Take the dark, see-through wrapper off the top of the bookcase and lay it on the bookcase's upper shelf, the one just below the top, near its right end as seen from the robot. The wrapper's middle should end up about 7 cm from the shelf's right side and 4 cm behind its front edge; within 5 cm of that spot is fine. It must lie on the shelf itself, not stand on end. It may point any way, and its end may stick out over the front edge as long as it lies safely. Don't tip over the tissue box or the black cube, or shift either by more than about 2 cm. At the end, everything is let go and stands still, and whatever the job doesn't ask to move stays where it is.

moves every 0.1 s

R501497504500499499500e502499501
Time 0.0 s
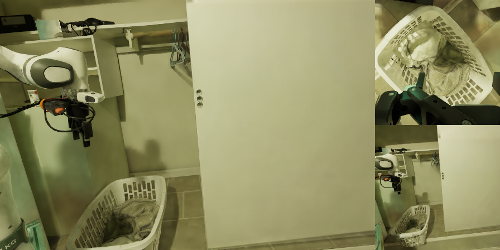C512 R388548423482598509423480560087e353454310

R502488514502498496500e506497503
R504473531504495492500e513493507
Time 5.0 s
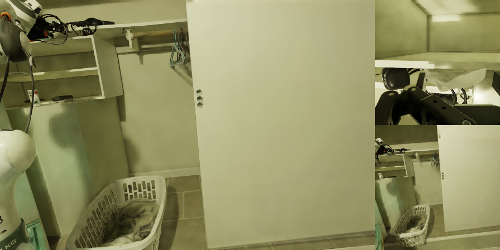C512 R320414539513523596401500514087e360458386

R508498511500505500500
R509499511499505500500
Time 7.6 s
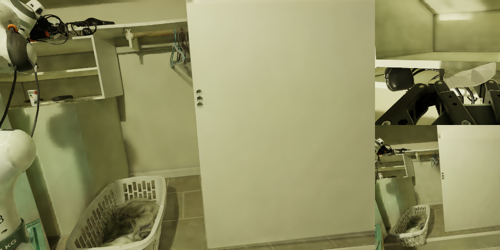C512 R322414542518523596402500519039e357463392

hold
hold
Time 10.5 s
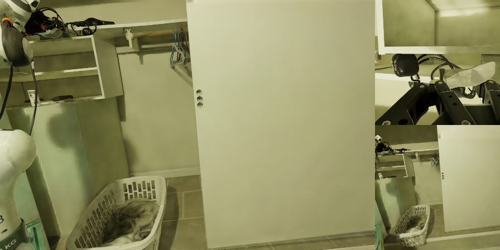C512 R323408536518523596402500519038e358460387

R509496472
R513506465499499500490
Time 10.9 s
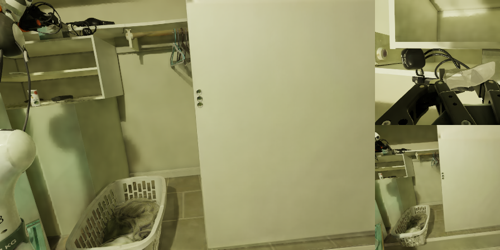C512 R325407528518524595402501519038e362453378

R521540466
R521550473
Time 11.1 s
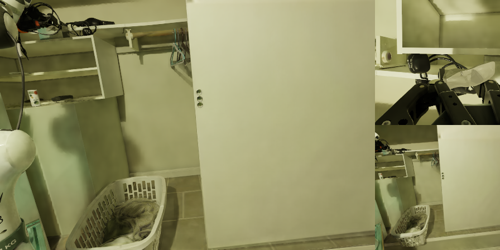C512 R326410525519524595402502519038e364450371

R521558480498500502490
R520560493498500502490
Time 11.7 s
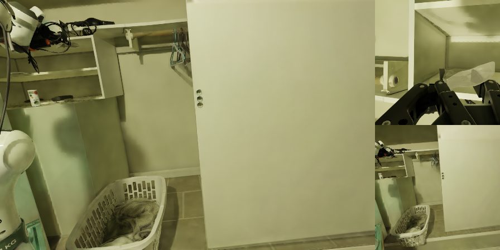C512 R333430526520528594402503520038e368447365

R511537532500498503490
R507526525500498503490
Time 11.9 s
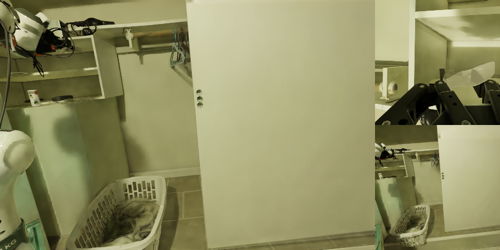C512 R335437531520529594402503520038e368448368

R506523530500498503490
R505520534501499503490
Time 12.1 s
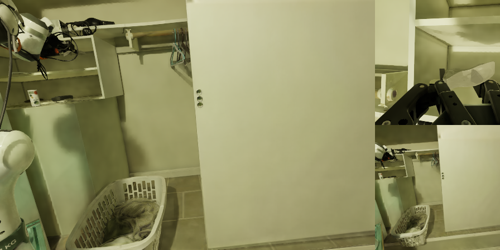C512 R336440534520530593402503520038e368449369

R505521541501499504490
R504516535502498504490
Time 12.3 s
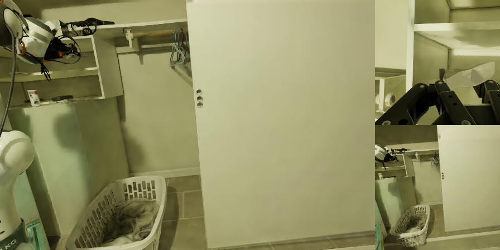C512 R337444539520531593402504520038e367451374

R503518536502498504490
R503518534502498504490
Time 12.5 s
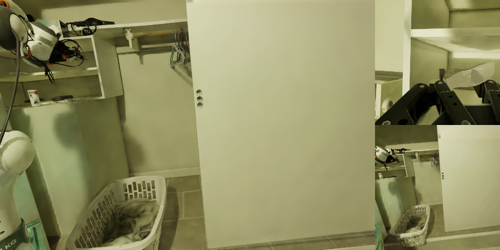C512 R337448543520531593402503520038e367452378

R503518533501499504490
R503517531501499504490
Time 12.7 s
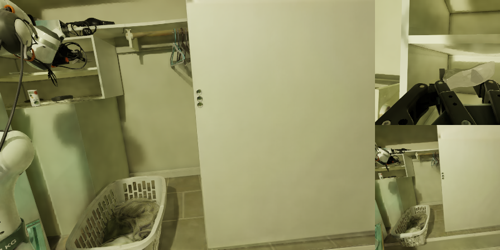C512 R338451547520532593402504520038e366454381

R502513526502499504490
R501511522502498504490
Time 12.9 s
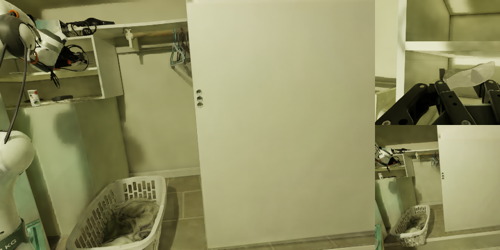C512 R338453550520532593402504520038e366456384

R501509518502498504490
R502507515502498504490
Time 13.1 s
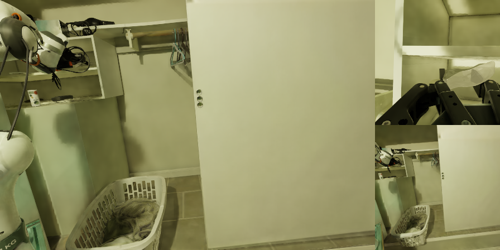C512 R338455552520532593402503520038e366457386

R502507514502499503490
R502507513502499503490
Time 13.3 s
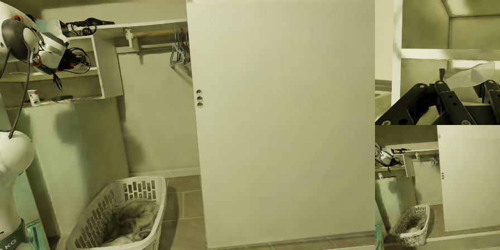C512 R338456553520532593402504520038e366457387

R502507513502499504490
R502507512502498504490
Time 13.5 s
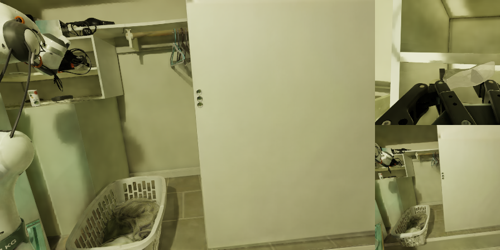C512 R338457554520532592402504520038e366458388

R502505511502498504490
R502503509502499503490
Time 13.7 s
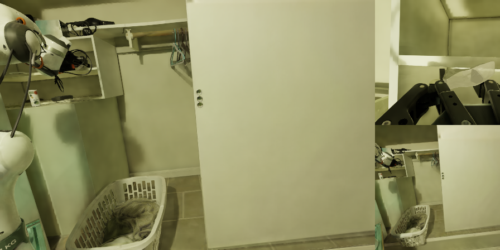C512 R339458555520532593402503520038e366459388

R502501507502499503490
R501500506502499503490
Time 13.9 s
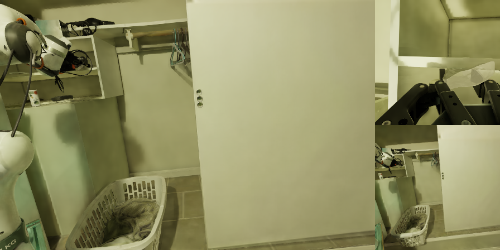C512 R339458555520532593402503520038e366459389

R501499505502499503490
R501500505502499503490
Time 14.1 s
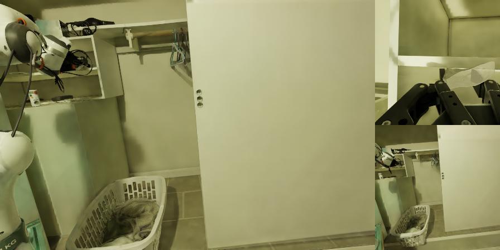C512 R339458555519532593402503520038e366459389

R501500505502499503490
R501501504
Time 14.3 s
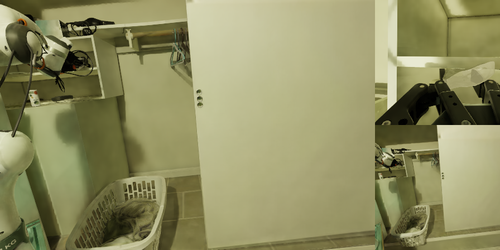C512 R339458556519531593402501519038e366459389

R501500502
hold
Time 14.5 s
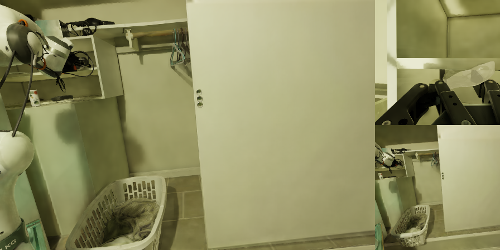C512 R339458556518531593402500519038e366459390

hold
hold
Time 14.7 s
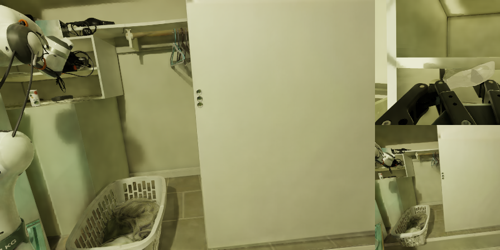C512 R339458556518531593402500519038e366459390

hold
hold
hold
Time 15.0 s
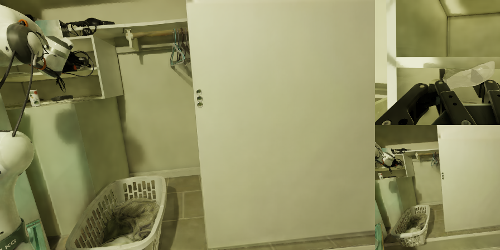C512 R339458556518531593402500519038e366459390

R499500499499500500536
R499500498499500500536
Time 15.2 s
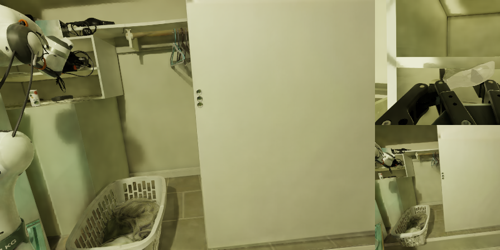C512 R339458556518531593402500519041e366459390

R499499497499500500536
R499498496499500500529
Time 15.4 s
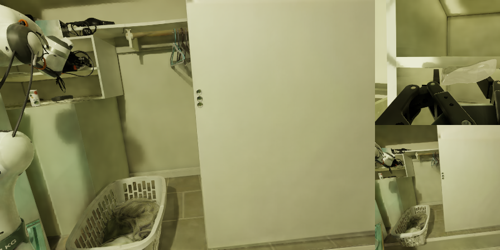C512 R339458556518531593402500519058e366459390

R497493488499500500520
R496489480499500500511
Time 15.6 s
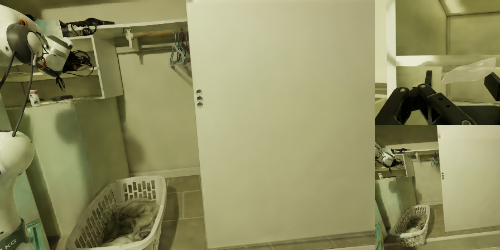C512 R339457556518530594402500519072e366459389

R493476462
R491468446
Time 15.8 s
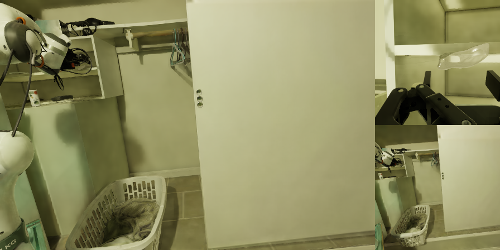C512 R337452553517529594402499518074e366458387

R492464437
R494464434496501499500
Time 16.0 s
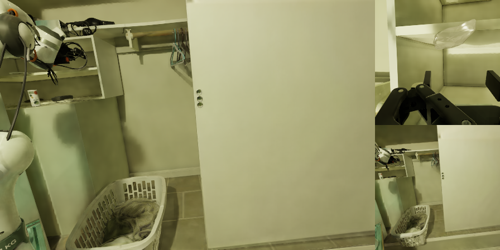C512 R335444547516528595402497518074e366454381

R498480448496501498500
R502497464495501497500
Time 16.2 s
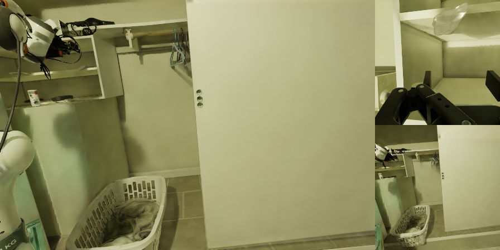C512 R334438540516528595402497518074e367451376

R504510479495501497500
R504515487495501497500
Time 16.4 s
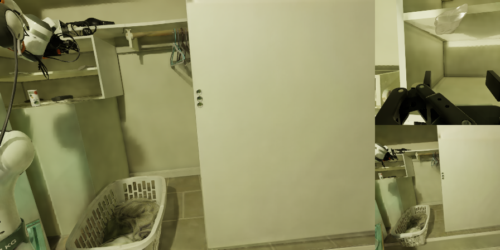C512 R334439538516528595402497518074e367451374

R503514490495501497500
R504510490496501497500
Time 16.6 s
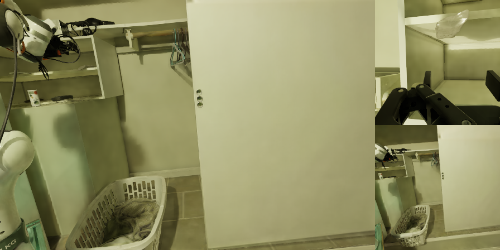C512 R334441538517530594402498518074e367450373

R503506490497501498500
R501502491
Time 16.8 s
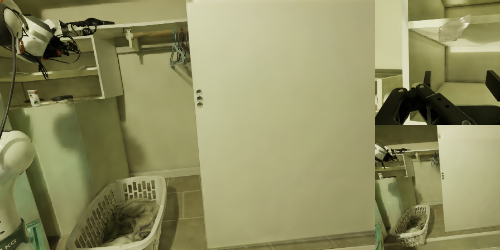C512 R335441537518531594402500519074e368450372

R500500494
R499500497
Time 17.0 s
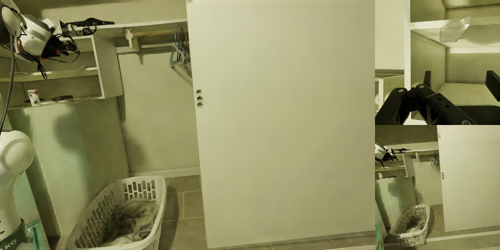C512 R335441535518531593402500519074e368449371

hold
R500501502
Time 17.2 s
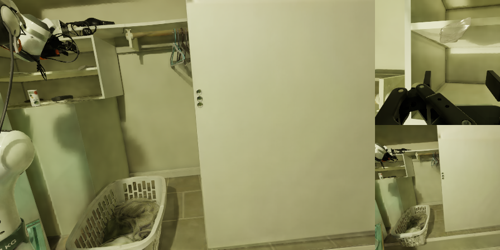C512 R335442535518532593402500519074e368449371

R500500503
R500499503
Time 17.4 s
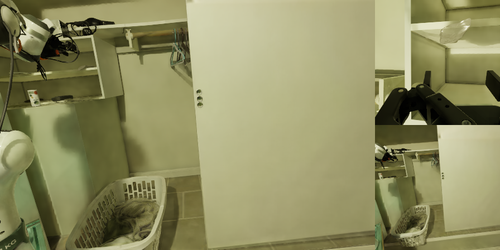C512 R335442535518532593402500519074e368449371

R500499503
R500499503
R500499503
R500499503
R500499503
R500499503
R500499503
R500499503
R500499503
R500499503
R500498502
R500498502
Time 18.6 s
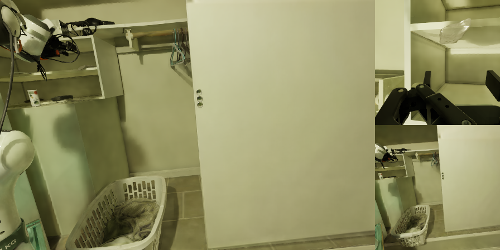C512 R335442535518532593402500519074e368449371

R500498501
hold
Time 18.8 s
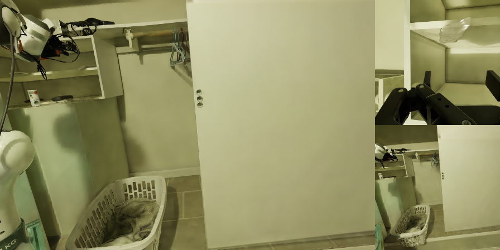C512 R335442535518531593402500519074e368450371

hold
hold
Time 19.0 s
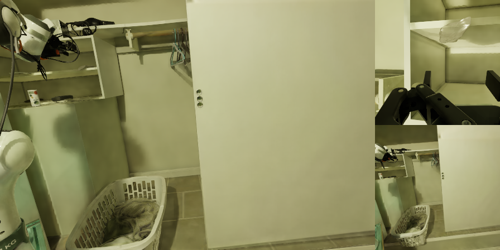C512 R335441536518531593402500519074e368450371

done
